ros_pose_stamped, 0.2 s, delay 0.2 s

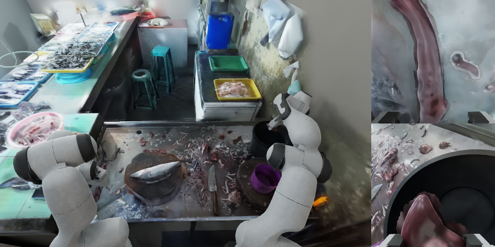R 686 -575 290, -7 33 -94, 59 -75 -31, 49. L 319 568 71, -31 3 -95, -12 -99 0, 62. Camera -86 -12 1129, 68 2 -73, 4 -100 1
right_pose: {position: {x: 0.6861, y: -0.5746, z: 0.2904}, orientation: {x: -0.934, y: -0.312, z: -0.018, w: 0.173}}
right_gripper: {position: 0.0491}
left_pose: {position: {x: 0.3188, y: 0.5680, z: 0.0710}, orientation: {x: -0.986, y: 0.057, z: 0.155, w: 0.007}}
left_gripper: {position: 0.0623}

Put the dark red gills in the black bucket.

right_pose: {position: {x: 0.6863, y: -0.5727, z: 0.2490}, orientation: {x: -0.934, y: -0.312, z: -0.017, w: 0.172}}
right_gripper: {position: 0.0471}
left_pose: {position: {x: 0.3186, y: 0.5681, z: 0.0709}, orientation: {x: -0.986, y: 0.057, z: 0.155, w: 0.007}}
left_gripper: {position: 0.0622}
